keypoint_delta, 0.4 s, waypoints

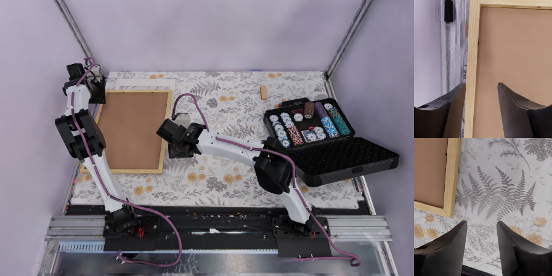R -129 854 433, -26 85 46, 96 21 16, 38. L -503 871 710, -10 79 60, 99 10 4, 40. Camera 954, -2 86 50, 100 2 0

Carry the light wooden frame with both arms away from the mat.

R444520505517498519509499501 L466523510534495496524508503
